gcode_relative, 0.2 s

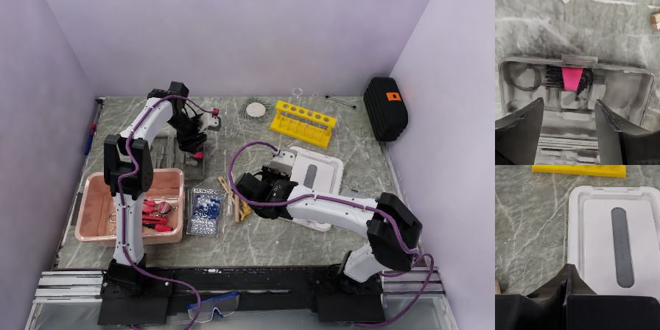R 283 -109 166, 87 -33 -36, -34 -94 2, 0. L 452 165 82, 5 -46 -88, -99 -11 0, 53. Camera -166 9 965, 52 -3 -86, -2 -100 2

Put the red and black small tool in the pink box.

T2 G91 G1 X0.5 Y-0.4 Z-5.6 A0.0 B-0.2 C-0.2 S52.5
